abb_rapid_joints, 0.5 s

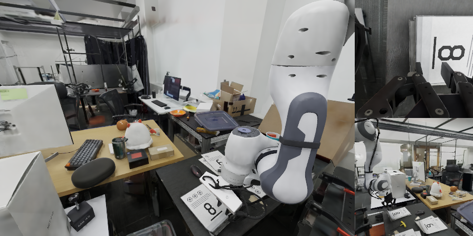R joints 31 45 -6 -136 -9 185 128, 426 198 91, 8 -1 -100, 99 -8 9, 35. Camera 241 588 615, 72 -60 -36, -64 -77 0
MoveAbsJ [30.6,44.6,-5.9,-135.5,-8.8,184.6,128.4], vmax, fine, tool0;
g_MoveTo 34.7;

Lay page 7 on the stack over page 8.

MoveAbsJ [27.6,44.9,-5.5,-135.4,-9.8,185.0,122.0], vmax, fine, tool0;
g_MoveTo 34.5;
